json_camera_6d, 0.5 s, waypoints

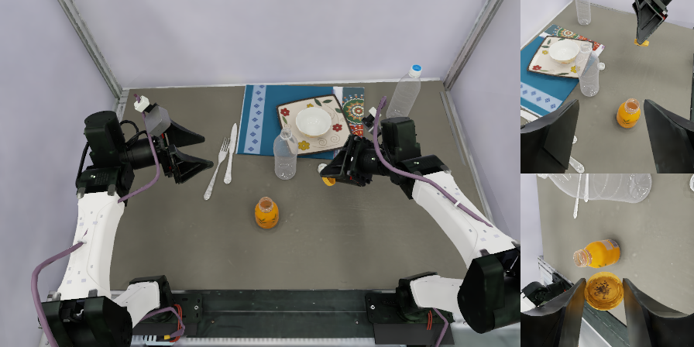R 175 -2 887, -63 -9 77, 72 29 63, 39. L -125 -51 779, 94 -26 22, 34 77 -54, 69. Camera 959, -5 -50 -86
{"right": {"position": [0.175, -0.002, 0.887], "rotation": [0.281, -0.952, 0.121, 0.720, 0.293, 0.629], "gripper": 0.039}, "left": {"position": [-0.125, -0.051, 0.779], "rotation": [0.030, -0.579, -0.815, 0.341, 0.772, -0.536], "gripper": 0.069}}

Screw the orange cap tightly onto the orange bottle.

{"right": {"position": [0.084, -0.049, 0.797], "rotation": [0.521, -0.759, 0.391, 0.115, 0.516, 0.849], "gripper": 0.028}, "left": {"position": [-0.021, -0.046, 0.779], "rotation": [-0.060, -0.512, -0.857, -0.004, 0.859, -0.513], "gripper": 0.070}}
